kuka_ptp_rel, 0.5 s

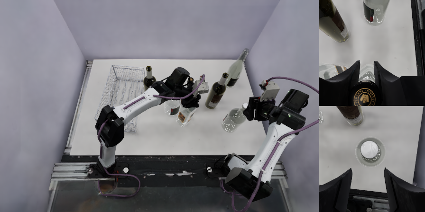R joints -38 56 72 -68 -31 -34, 212 -375 262, 73 10 -68, 13 -99 -1, 55. L joints -49 110 99 -25 35 22, 280 -145 221, 0 -87 -49, -100 0 1, 26. Camera -158 46 961, 49 -1 -87, -1 -100 0

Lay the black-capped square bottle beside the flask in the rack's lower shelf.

R: GRIP(55.0)
L: PTP_REL {A1 -12.71, A2 1.72, A3 15.57, A4 -24.17, A5 -26.44, A6 0.42}
L: GRIP(0.0)
